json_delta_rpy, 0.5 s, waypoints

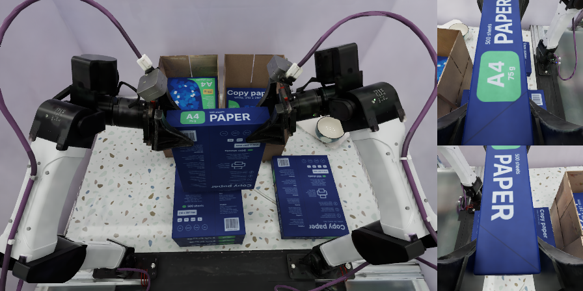R 228 -58 434, -6 97 -23, 100 4 -6, 48. L 222 70 434, 4 -97 -24, -100 -6 6, 48. Camera -80 -1 851, 54 1 -84, 0 -100 -2

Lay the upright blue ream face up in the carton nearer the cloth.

{"right": {"position": {"x": -12.6, "y": -11.2, "z": 37.6}, "rotation": {"roll": 2.7, "pitch": -6.4, "yaw": -2.5}, "grip": 0.07}, "left": {"position": {"x": -6.0, "y": -9.6, "z": 38.3}, "rotation": {"roll": -2.8, "pitch": -6.7, "yaw": -3.0}, "grip": 0.08}}
